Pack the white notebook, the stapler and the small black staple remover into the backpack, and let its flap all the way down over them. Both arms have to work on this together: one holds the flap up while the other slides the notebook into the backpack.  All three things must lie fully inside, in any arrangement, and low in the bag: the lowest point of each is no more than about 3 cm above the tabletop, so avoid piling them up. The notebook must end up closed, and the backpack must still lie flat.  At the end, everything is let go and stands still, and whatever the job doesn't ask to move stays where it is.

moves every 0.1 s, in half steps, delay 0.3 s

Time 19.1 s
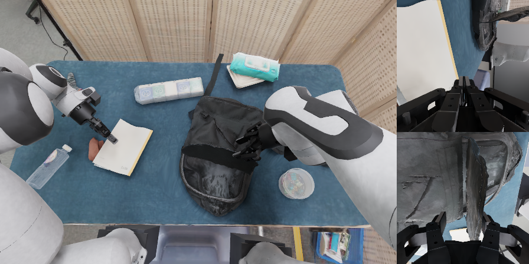C568 R535670301442582493472472408050e562542214 L427687314569548446544413478001e420568277

L530514559522480527499
L530516566522480528499
L526512552521482525499
L528514558522480527499
L527518563525478530499
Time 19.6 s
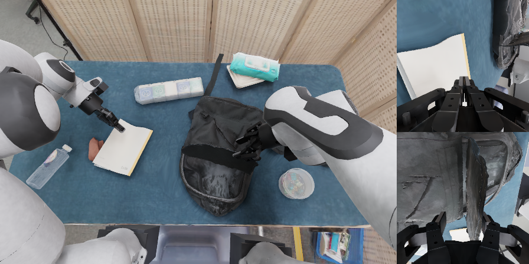C568 R535670301442582493472472408050e562542214 L430692327562566458560425472001e425565276

L522512545520482523499
L520516533517484520499
L517524526516484518499
L510536516516484518499
L508546506516484516499
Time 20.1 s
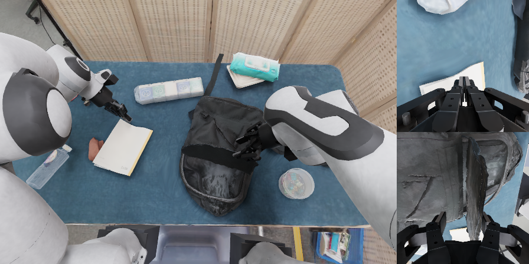C568 R535669301443582493472473408050e562542214 L433698340552580471574440469001e430564276

L504544492513486513499
L501540483510488509499
L493526473506492506499
L491512467506494504499
L488504464505494503499
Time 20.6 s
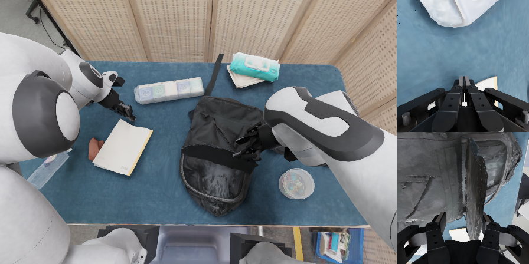C568 R535669301443582493472472408050e562542213 L435705343546587480581450469001e432564276

L485502456504496501499
L485502456504496501499
L483502451
L483502449
L482502447
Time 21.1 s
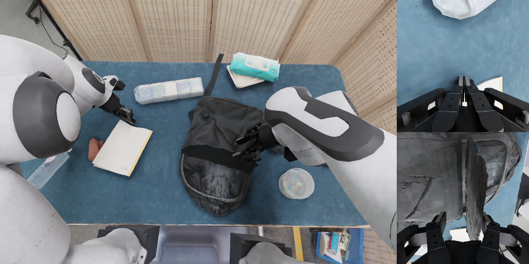C568 R535669301443582493472472408050e562542213 L434707341545588482583452471001e433564276

L484502453
L484502453
L484502453
L483502451
L483502451
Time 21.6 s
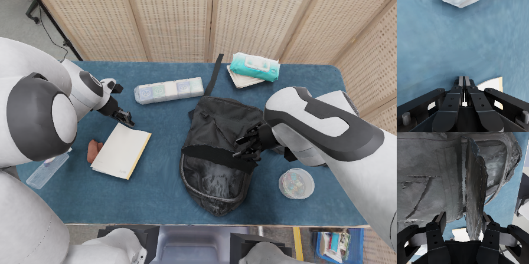C568 R535669301443582493472472408050e562542213 L433707338545588482583452472001e432563274

L485502454
L486502458
L488502464
L489502466
L489502468
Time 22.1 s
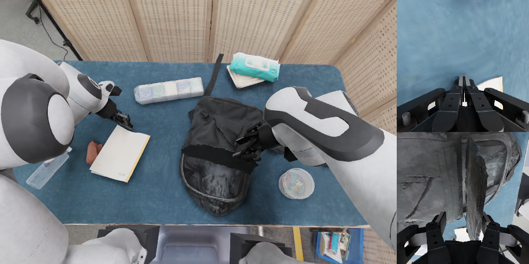C568 R535669301443582493472472408050e562542213 L432707335545587482583452472001e432562273

L489502468
L490500470
L494500475
L497500484
L502500493
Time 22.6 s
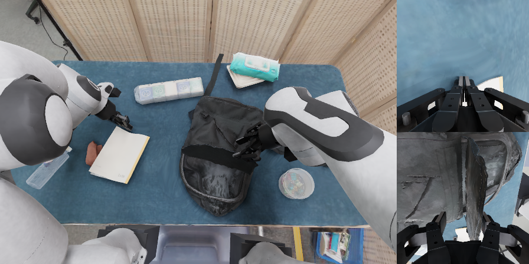C568 R535669301443582493472472408050e562542213 L431707333545588483583452471001e432561272

L503500503
L504500505
L504500507
L504500507
L507482515
